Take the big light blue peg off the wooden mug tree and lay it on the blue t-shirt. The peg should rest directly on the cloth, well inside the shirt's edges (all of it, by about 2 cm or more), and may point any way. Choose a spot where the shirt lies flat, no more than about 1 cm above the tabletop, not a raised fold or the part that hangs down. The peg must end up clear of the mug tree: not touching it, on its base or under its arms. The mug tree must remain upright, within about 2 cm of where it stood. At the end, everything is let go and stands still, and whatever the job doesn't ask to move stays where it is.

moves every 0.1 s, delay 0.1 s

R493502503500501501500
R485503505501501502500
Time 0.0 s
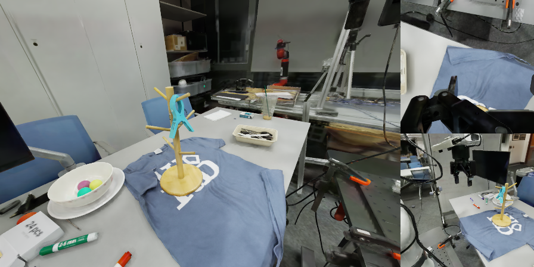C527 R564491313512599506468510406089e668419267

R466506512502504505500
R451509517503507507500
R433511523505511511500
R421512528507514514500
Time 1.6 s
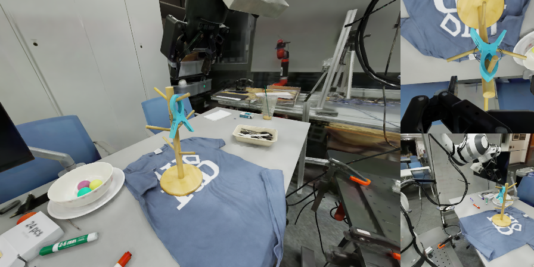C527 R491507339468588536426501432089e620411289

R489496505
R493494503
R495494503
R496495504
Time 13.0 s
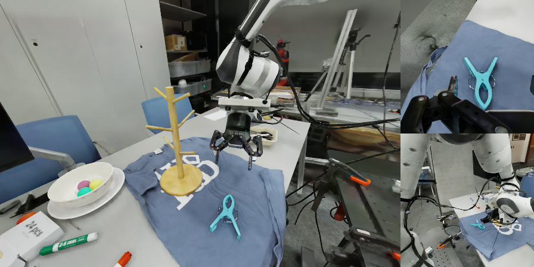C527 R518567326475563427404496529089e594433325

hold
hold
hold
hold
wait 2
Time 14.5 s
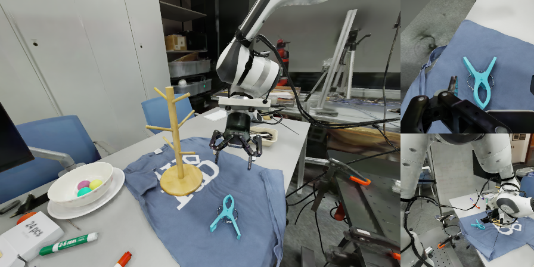C527 R518567326475563427404495529089e594433326

hold
hold
hold
hold
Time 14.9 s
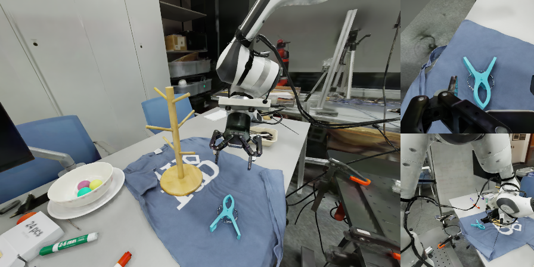C527 R518567326475563427404495529089e594433326

done
